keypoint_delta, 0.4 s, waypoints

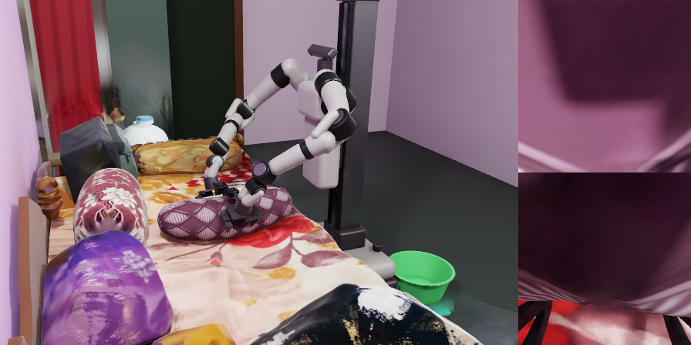R -159 784 1711, 20 92 -33, -88 2 -47, 89. L -74 773 1550, -21 92 33, 86 1 51, 89. Camera 819, 0 34 94, 100 0 0

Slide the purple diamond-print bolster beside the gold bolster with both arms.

R494496522501499498503497494 L491501528500496510496500498
